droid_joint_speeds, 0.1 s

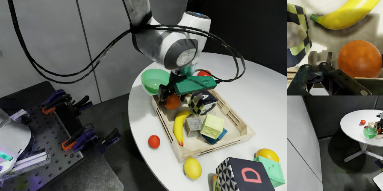R joints -35 39 14 -117 -21 154 -68, 547 -191 42, 0 -1 -100, -89 46 0, 82. Camera 152 -399 500, 50 49 -71, 73 -68 5

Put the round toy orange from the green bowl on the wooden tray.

[-0.22, -0.45, 0.27, -0.13, 0.14, -0.34, -0.10, 0.08]
